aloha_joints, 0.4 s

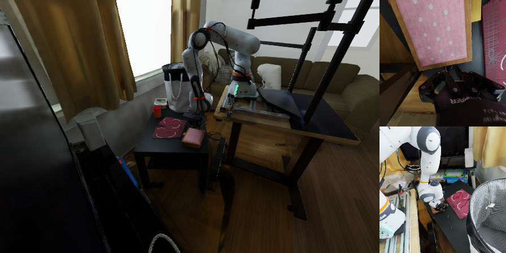R joints 23 72 10 -131 24 202 102, 285 166 22, -3 0 -100, 99 -15 -3, 26. Camera -36 1172 744, 29 -78 -55, -94 -35 0
[0.401, 1.251, 0.171, -2.281, 0.412, 3.527, 1.784, 0.30]

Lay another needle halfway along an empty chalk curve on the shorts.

[0.410, 1.284, 0.160, -2.260, 0.404, 3.561, 1.788, 0.30]
